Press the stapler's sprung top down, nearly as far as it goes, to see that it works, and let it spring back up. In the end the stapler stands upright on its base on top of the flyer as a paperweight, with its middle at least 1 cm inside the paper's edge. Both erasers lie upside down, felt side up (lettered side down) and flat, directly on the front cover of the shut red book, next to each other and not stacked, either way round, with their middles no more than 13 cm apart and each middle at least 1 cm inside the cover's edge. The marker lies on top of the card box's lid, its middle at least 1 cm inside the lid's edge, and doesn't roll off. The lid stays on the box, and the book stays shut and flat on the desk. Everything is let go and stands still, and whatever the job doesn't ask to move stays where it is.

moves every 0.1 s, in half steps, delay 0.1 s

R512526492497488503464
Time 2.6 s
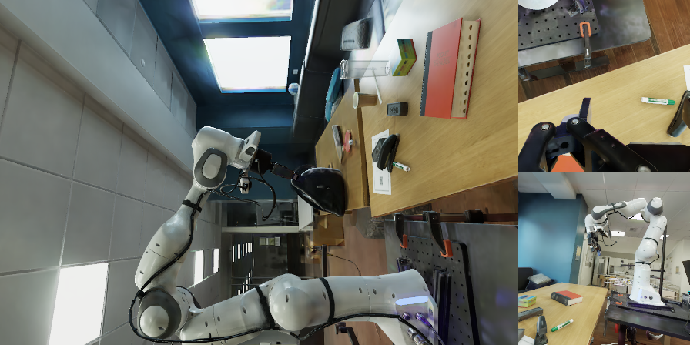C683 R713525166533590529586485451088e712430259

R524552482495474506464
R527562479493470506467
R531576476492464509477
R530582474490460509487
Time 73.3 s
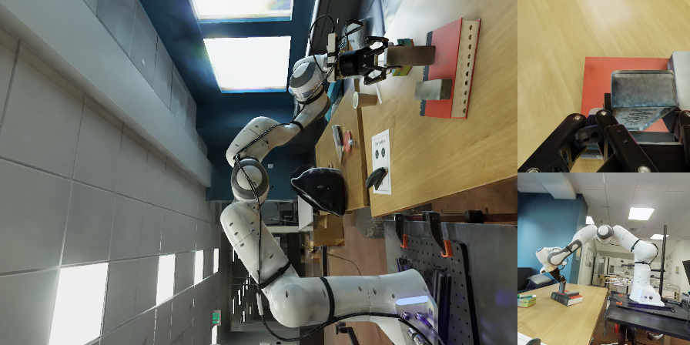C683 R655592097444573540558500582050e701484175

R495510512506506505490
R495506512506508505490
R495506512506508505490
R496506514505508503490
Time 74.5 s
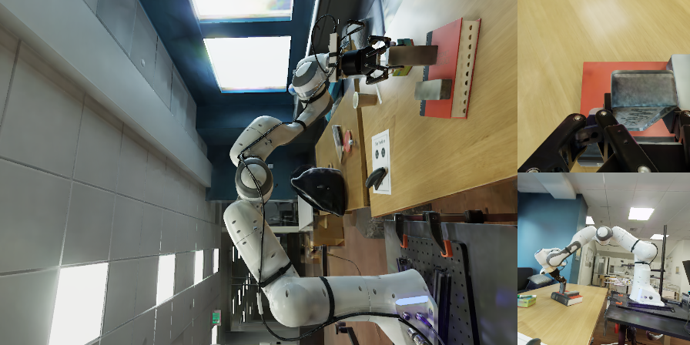C683 R655592098443570542560500580050e701487174

R501506504
R501506504
R501506504
R501506504
R501506504
R501506504
R501506504
R501506504501500498538
R501504504501500498538
R501504504501500498538
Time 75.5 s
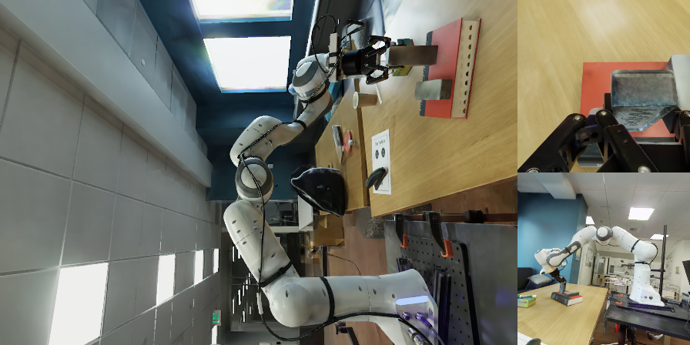C683 R654593098443570543560500580054e701487174

R502500499499500498530
R502482493487500485522
R503470491477500471513
R502466493470500461500
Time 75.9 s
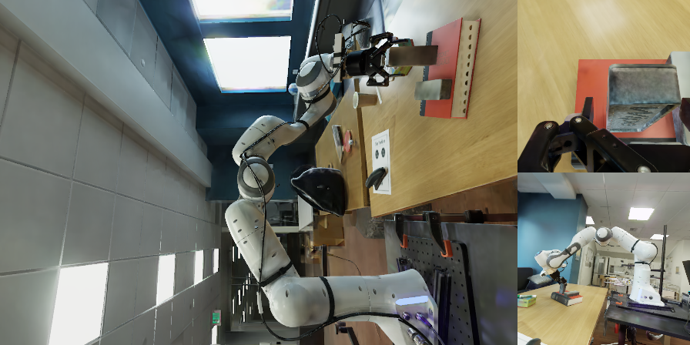C683 R655596098445572542560499580086e700487174

R501460502466498454500
R505462509465496452500
R511464516464496450500
R518470518465494452500
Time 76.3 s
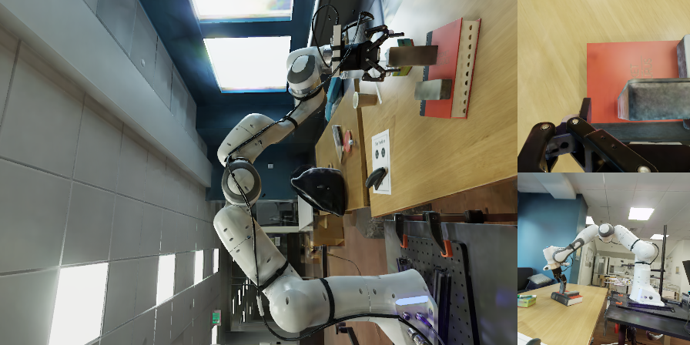C683 R653594095461587530562501578088e692477179

R520474517465494452500
R522476517466492454500
R521478515464492454500
R520478513464492454500
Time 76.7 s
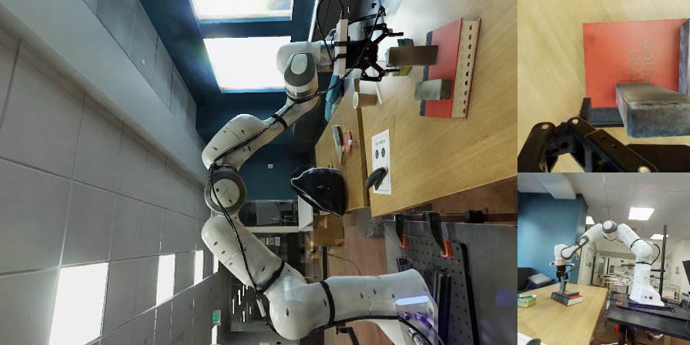C683 R653593096484598514563499578088e683469188

R519478513464492456500
R518478511462492457500
R517480508462492457500
R516480506460492457500
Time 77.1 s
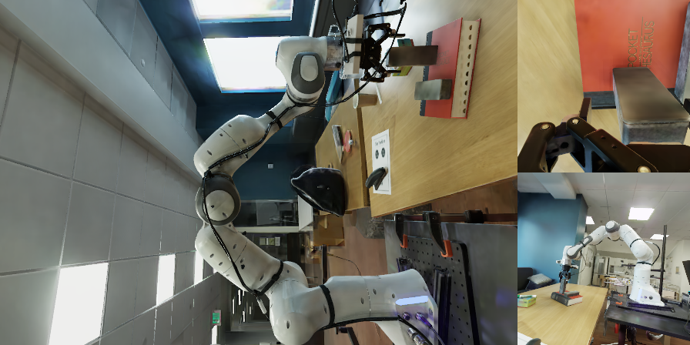C683 R654594097507600498563497578088e673465196

R514482504461494459500
R513486500461494459500
R513492494459494460500
R512494490458494458500
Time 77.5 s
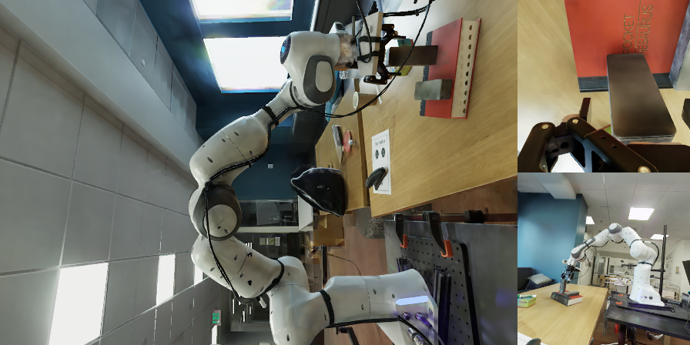C683 R655593098529594482562496578088e661466205

R511496486457496459500
R508494485457496459492
R508494483457496459492
R507490481465496473494
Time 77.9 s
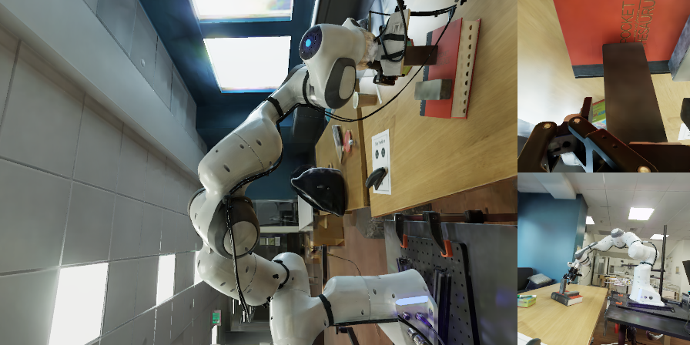C683 R655595099549581467562495579083e649474213

R506486479475496485500
R508480477484496494500
R507474475487496500500
R506472477490496503500
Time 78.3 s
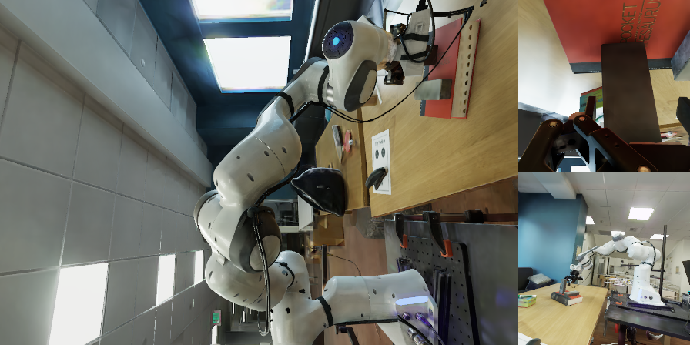C683 R656596099557572459562496579080e642482219

R500478485492496502500
R495490497
R493500504
R494504508
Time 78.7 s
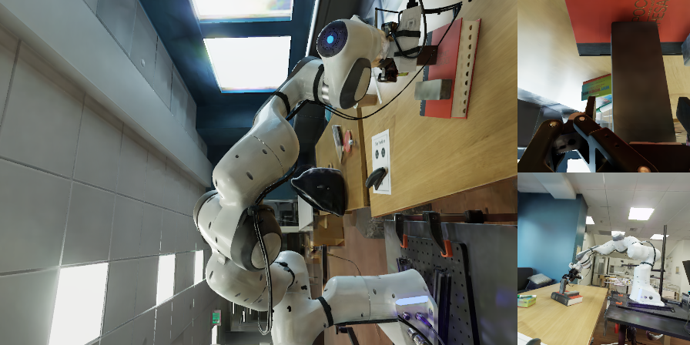C683 R657593096557570457560500580080e642482219

R498504507
R502504506
R504504505
R504504505
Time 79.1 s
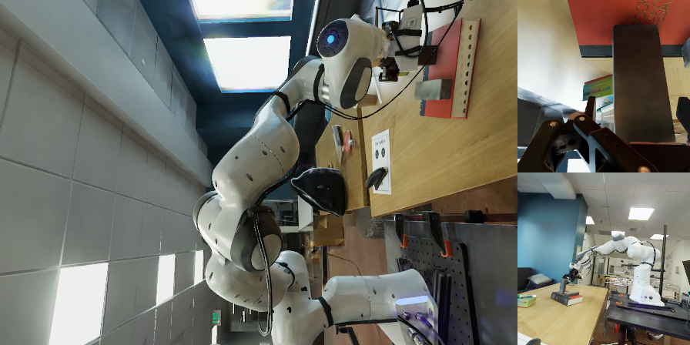C683 R656593096557570457560500580080e642482219

R504502505
R503502503
hold
hold
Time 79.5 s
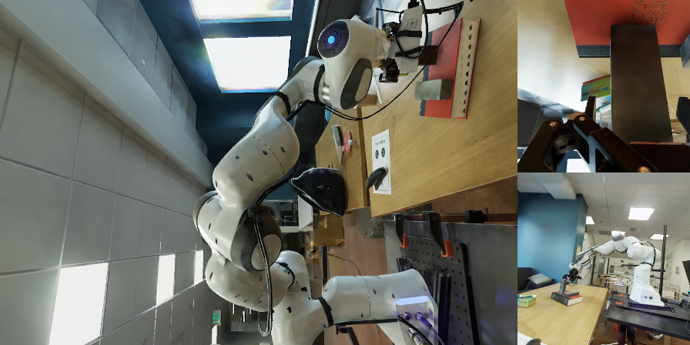C683 R656593097557570457560500580080e642482219

hold
hold
R499500502501500502460
R499500502501500502460
R498500501501500502460
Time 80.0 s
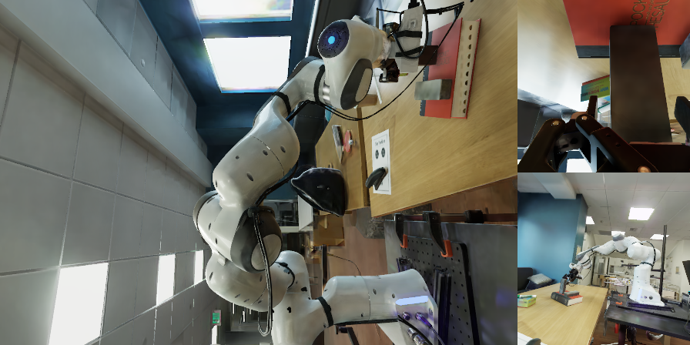C683 R656593097557570458560500580072e642482219

R498498501501500502460
R498498501501500502460
R498498501501500502460
R498478501501500502460
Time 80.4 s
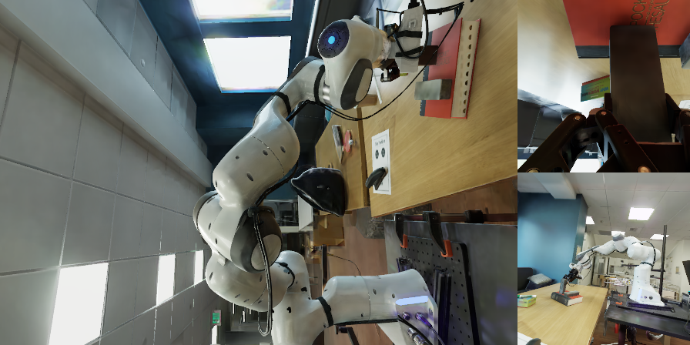C683 R656593097557570458560500580050e642481219

R498456501501500502460
R499452502510500514490
R501454504522500525490
R506466505531500535490
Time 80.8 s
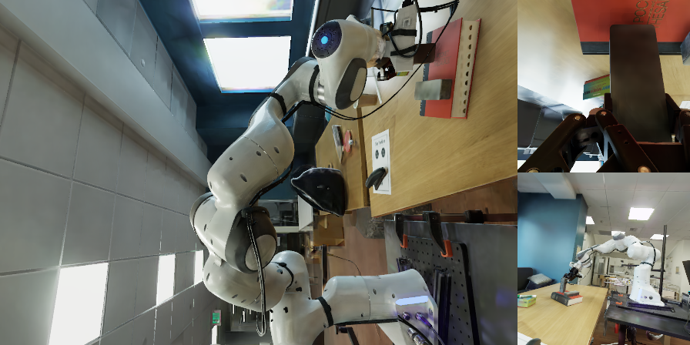C683 R655590096555572458560501580050e644478219

R506480507538500545490
R504492507539500549490
R500498508540500551490
R495506510538502549490
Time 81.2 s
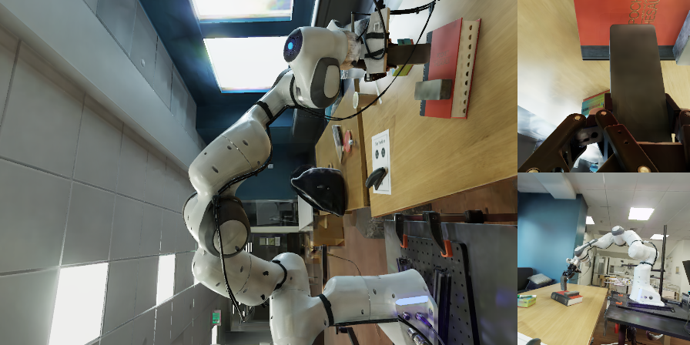C683 R656587096540587470559500580050e655467211

R493514511538502549490
R491520511537502547490
R491524511539502547490
R492526507539502547490
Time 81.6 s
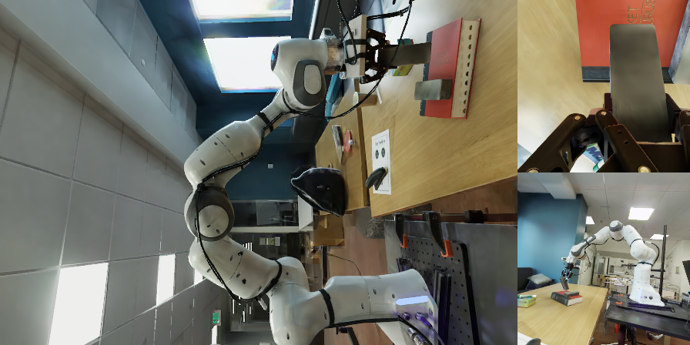C683 R656588097517597486559501580050e668461203

R491530505539502547490
R490534503539504547490
R490540501539504547490
R489550497537504547490
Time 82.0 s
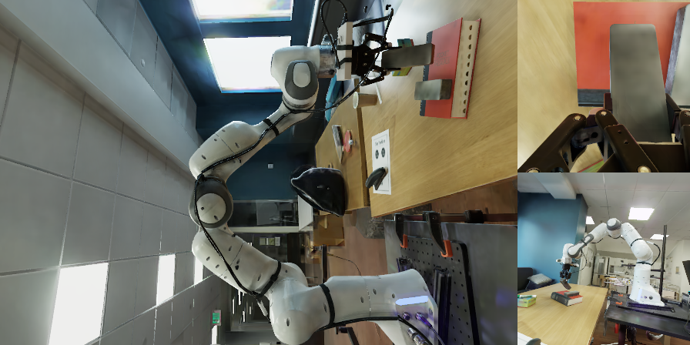C683 R656591099495600503559500581050e679462195

R487562491537502547490
R486570489538502549490
R486574489538502549490
R486576487536502552490
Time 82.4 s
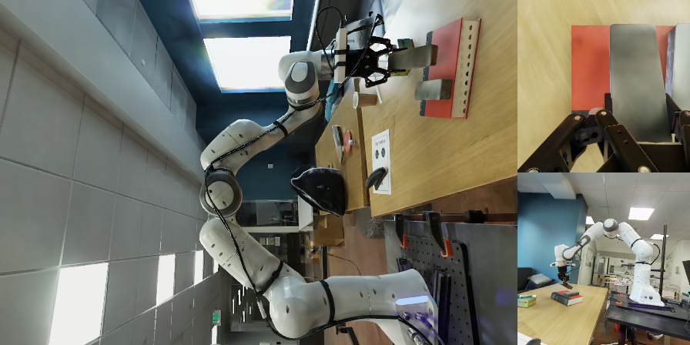C683 R656595100474594520559499581050e688468186

R485574486536502550490
R485562484526502540490
R485556484523502535490
R481550487520502534490
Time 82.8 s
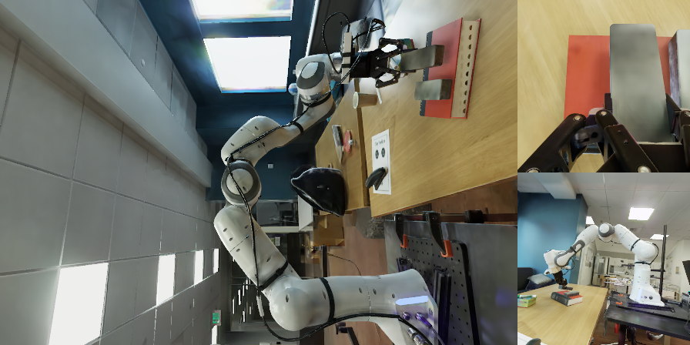C683 R656602100457583534559498581050e696480177

R480544489518504532490
R485542490517502530490
R489538491511502524490
R491536492508502519490
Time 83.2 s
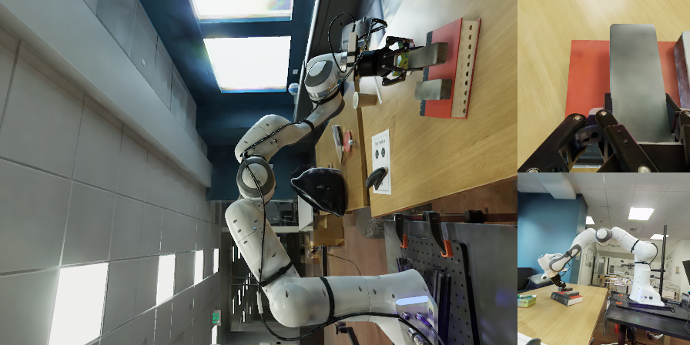C683 R655605100448575541559498580050e700490173

R490536495504502513490
R489530497503502512490
R489528499503502512490
R492528500503502510490
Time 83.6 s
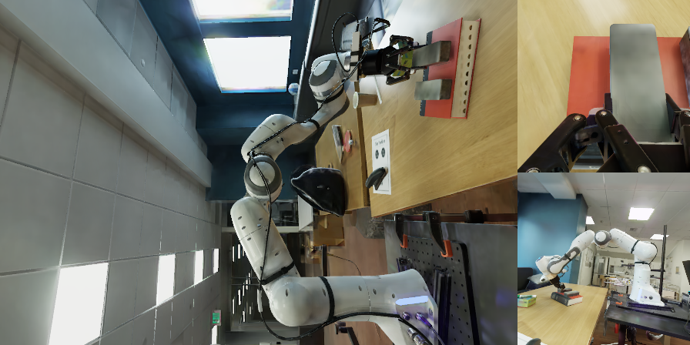C683 R654608099446574541560498580050e701494172

R494526502505502509490
R497524503505502509490
R497522503505502509490
R497522503505502509490
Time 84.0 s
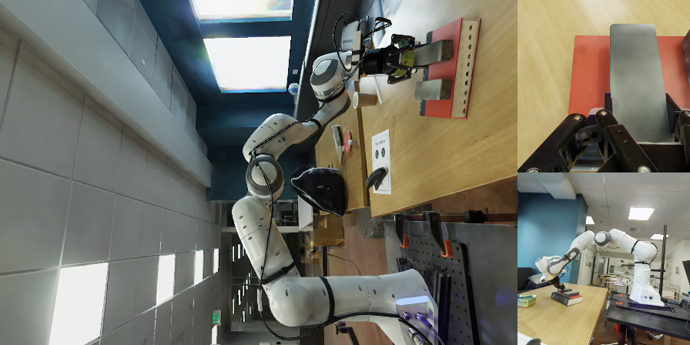C683 R654609099446573541560499580050e701496172

R497522503505500509490
R497522503505500509490
R499520502502500508490
R500516500
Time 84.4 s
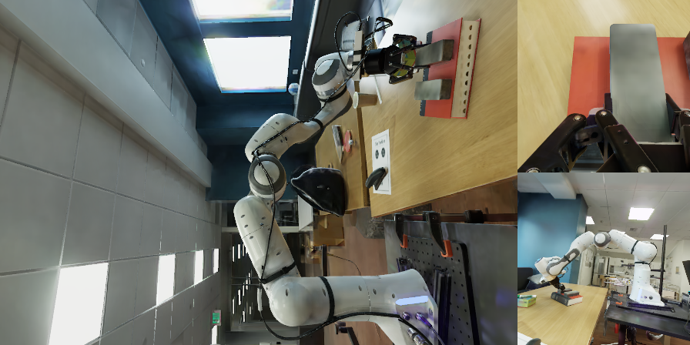C683 R654610099445572543560499580050e702497171

R499508498
R501508498
R499508498
R500508500
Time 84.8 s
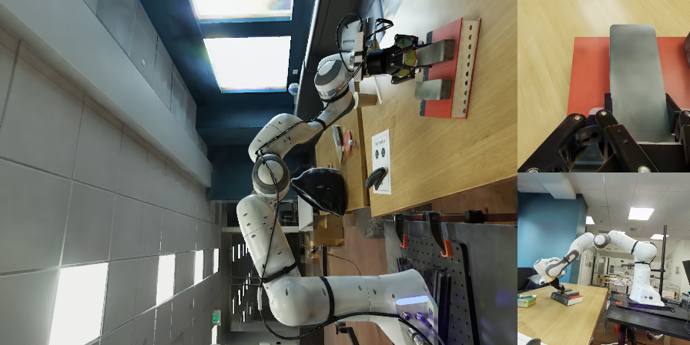C683 R653610099443570543560500580050e702500171

R501506502
R502506501
R502506501
R502506501
R502506499
R502506501
R502506499499500498523
R502506499499500498523
R502506499499500498523
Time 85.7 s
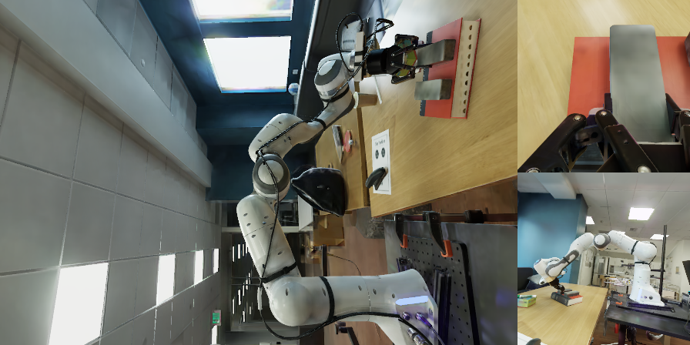C683 R653611099443570543560500580053e702500171

R500500500499500498516
R498454499500500500507
R498416499
R503382510500500500515
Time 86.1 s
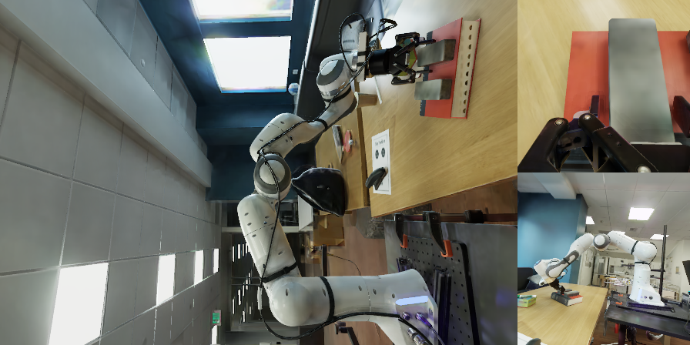C683 R654612099443571543560500580073e702499171

R508358527502500499515
R518352559504500499512
R525356586506500500500
R524392582508500500500
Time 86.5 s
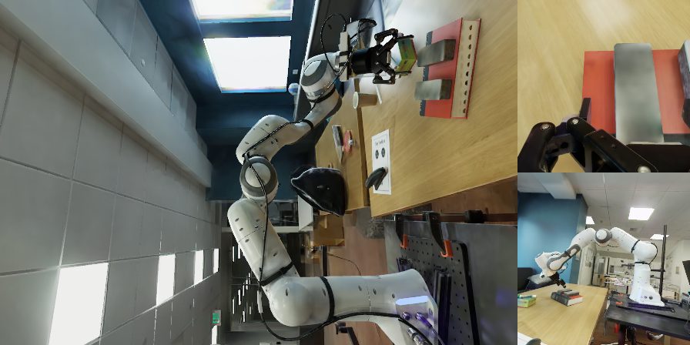C683 R654598098443572540560502580088e702489173

R518426570508500500500
R511454553507500502500
R506474540
R503480530
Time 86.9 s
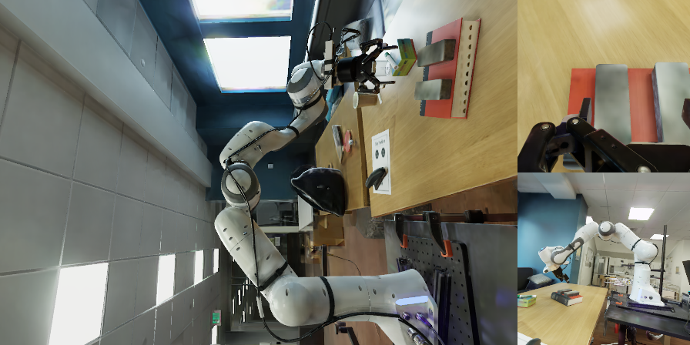C683 R656589104444572542560500580088e703477177

R501478525
R501476516
R501478510
R500484506
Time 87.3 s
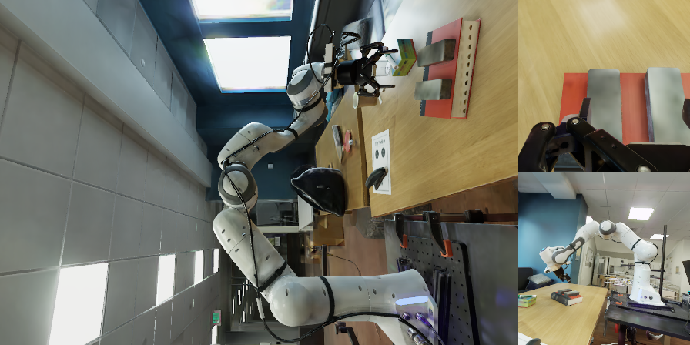C683 R657588107444571543560499580088e703475178

R499492502
hold
R496502501
R496504499
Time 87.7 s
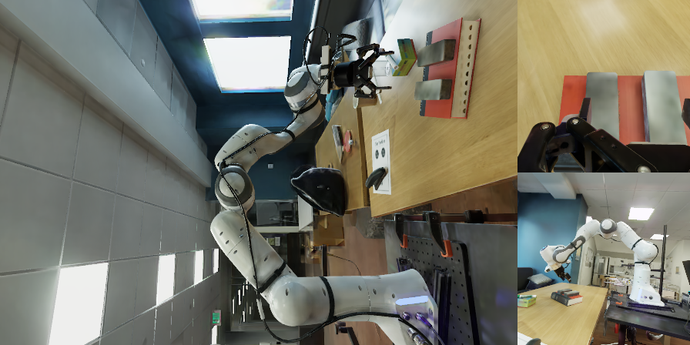C683 R657586107443571542560500580088e703473179

R498502499
R499502496
R499502496
R501504496
R501504496
R501504496
R499504496
R499504496
R499502496
R499502496
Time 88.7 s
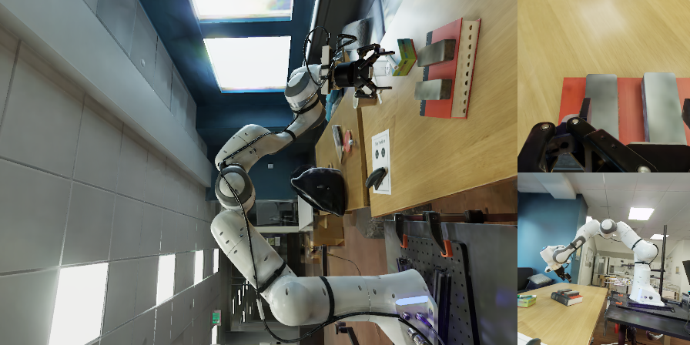C683 R657586108443570543560500580088e703474179

hold
hold
hold
hold
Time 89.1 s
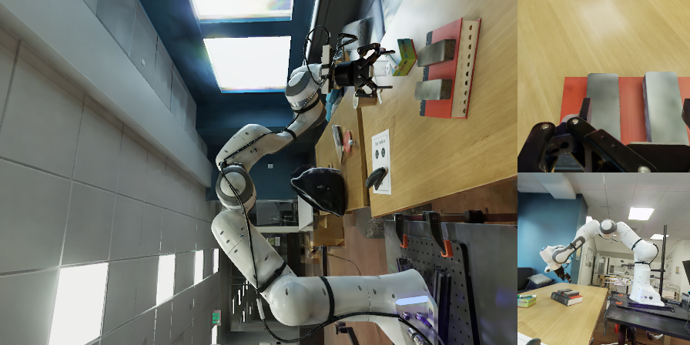C683 R656586107443570543560500580088e703474179

hold
hold
hold
hold
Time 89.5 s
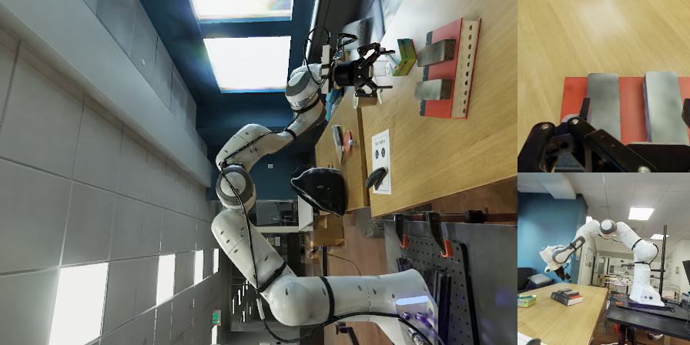C683 R656586107443570543560500580088e703474179

done
